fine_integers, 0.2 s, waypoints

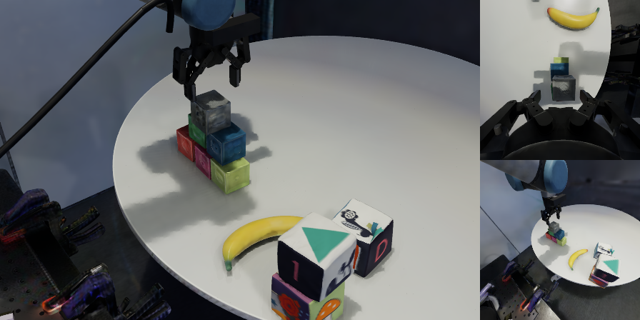R 561 87 178, 0 0 -100, -100 7 0, 85. Camera 40 -646 719, 49 62 -62, 78 -62 0
56135,8690,17838,21400,-22939,-21,8487

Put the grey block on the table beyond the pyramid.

55470,8665,16741,21470,-22869,-25,8494
